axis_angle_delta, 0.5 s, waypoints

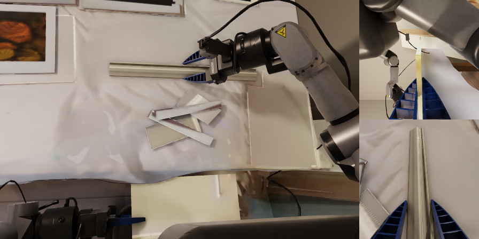R 446 25 11, 0 71 -71, 100 0 0, 44. L 44 167 -9, 2 -100 0, 0 0 -100, 7. Camera 146 192 703, 21 -19 -96, -4 -98 18

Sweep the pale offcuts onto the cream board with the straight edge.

right position: 0.0 0.0 0.0; rotation: -0.75 -0.40 0.52 0.1; gripper: 0.0
left position: 0.3 0.0 0.0; rotation: -0.31 -0.45 0.84 0.8; gripper: 0.0
